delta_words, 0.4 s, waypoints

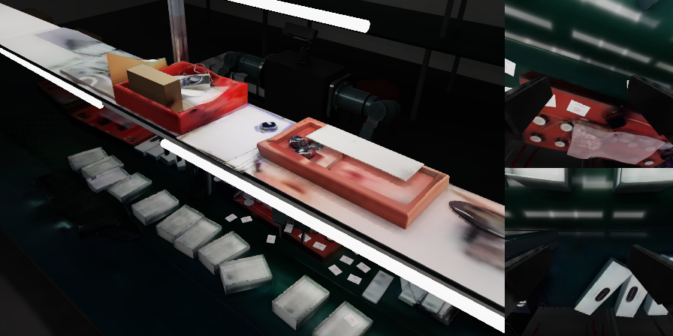R -376 1139 1768, -1 100 -4, -75 2 66, 80. L 156 1203 1283, 3 100 1, -91 2 42, 80. Camera 1302, 0 56 83, 100 0 0

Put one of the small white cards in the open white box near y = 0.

R right 0 L left 80 down 40 away 85 tipnear 1 ccw 13 tipleft 2
